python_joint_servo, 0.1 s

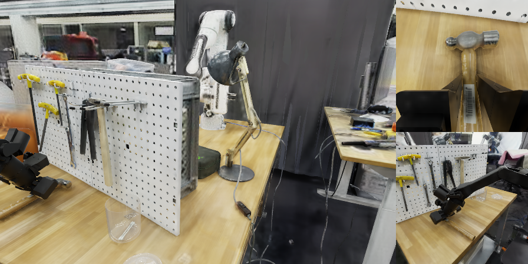R joints 34 162 131 -26 10 25, 547 337 18, 55 16 -82, 14 -99 -10, 19. Camera 155 -458 466, 84 45 -30, 48 -88 3
arm.servo_j([0.600, 2.825, 2.284, -0.447, 0.182, 0.438])
arm.gripper.move(0.019)

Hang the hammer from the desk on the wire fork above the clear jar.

arm.servo_j([0.590, 2.794, 2.267, -0.534, 0.137, 0.433])
arm.gripper.move(0.000)
